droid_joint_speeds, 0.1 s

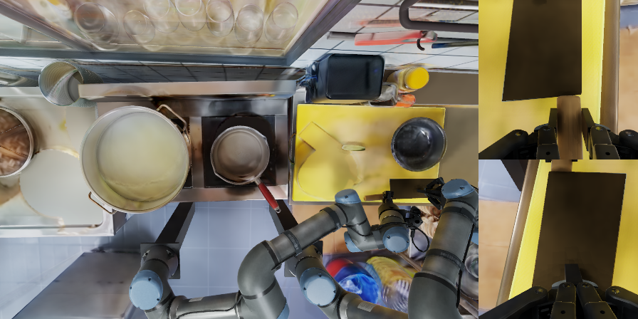R joints -138 -119 -94 -76 102 -150, 310 -765 58, -6 36 -93, 99 17 0, 0. L joints -156 -156 -40 -49 92 22, 277 -627 44, 20 -36 -91, -98 -6 -20, 25. Camera 594 3 1173, -14 -3 -99, 0 -100 3

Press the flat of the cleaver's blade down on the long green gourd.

[0.01, -0.01, 0.00, 0.01, 0.00, 0.01, 1.00, 0.00, 0.00, 0.00, 0.00, 0.00, 0.00, 1.00]
